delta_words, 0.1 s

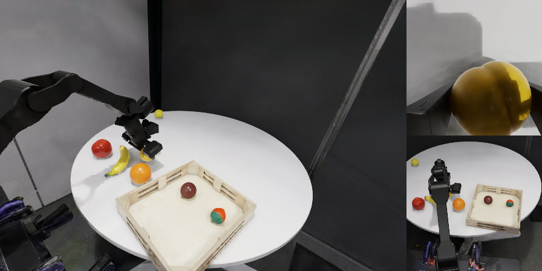R -179 445 626, 25 93 27, 77 -2 -64, 54. Camera 475, 5 47 88, 99 -11 0

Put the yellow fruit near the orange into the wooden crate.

R up 10 near 2 tipaway 0 close 8
